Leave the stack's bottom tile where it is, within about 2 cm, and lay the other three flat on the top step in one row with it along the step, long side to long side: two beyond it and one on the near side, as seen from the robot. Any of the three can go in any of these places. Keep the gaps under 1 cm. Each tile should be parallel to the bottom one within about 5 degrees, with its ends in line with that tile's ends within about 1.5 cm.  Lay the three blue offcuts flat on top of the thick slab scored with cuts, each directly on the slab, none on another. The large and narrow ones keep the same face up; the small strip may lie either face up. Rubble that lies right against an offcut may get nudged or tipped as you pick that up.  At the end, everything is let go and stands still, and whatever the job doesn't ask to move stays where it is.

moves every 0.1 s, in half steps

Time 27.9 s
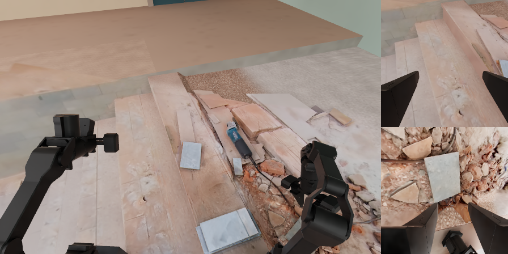C547 R603681315515589457548455425040 L413634366502562579600499498086

R500526497491502505500
R502528496489502506500
R501530494489504506500
R499526496491504505500
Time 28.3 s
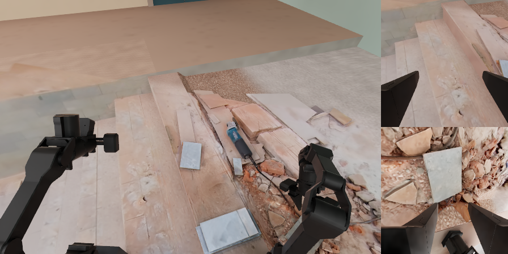C547 R603686314511586451548452427040 L413634366502562579600499498086

R502526496491502505500
R502528496489502506500
R502528496489502506500
R502524496491504505500
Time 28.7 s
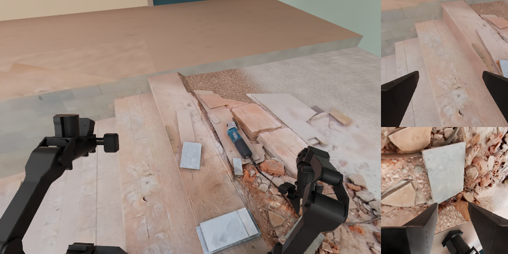C547 R603691313508583445549449429040 L413634366502562579600499498086

R500522497493502503500
R500522497493502503500
R500520497493502503500
R500516497493502503500
